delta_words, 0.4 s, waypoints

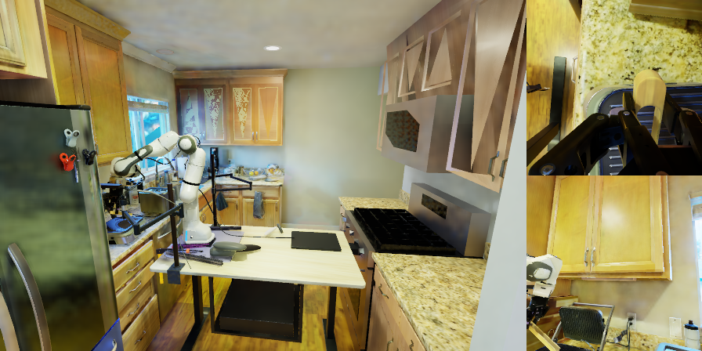R -937 545 1482, -3 94 -33, -100 -1 6, 25. Camera 772, 0 20 98, 100 0 0

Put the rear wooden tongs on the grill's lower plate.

R left 69 down 65 away 50 tipaway 20 ccw 1 tipright 2 close 25
